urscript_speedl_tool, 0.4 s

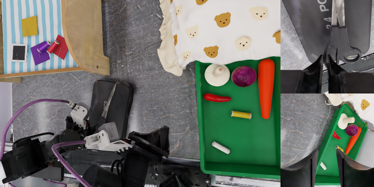R -90 462 -101, 8 66 74, 70 -57 43, 37. L -366 583 -134, 17 93 33, 92 -3 -38, 7. Camera 675, -29 96 0, 96 29 0

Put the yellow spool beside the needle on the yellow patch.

speedl(in_tool([-0.054, 0.064, 0.037, -0.18, -0.27, 0.64]), a=5) # right
rq_move(145) # right
speedl(in_tool([-0.012, 0.000, 0.029, -0.02, 0.00, 0.01]), a=5) # left
rq_move(255) # left
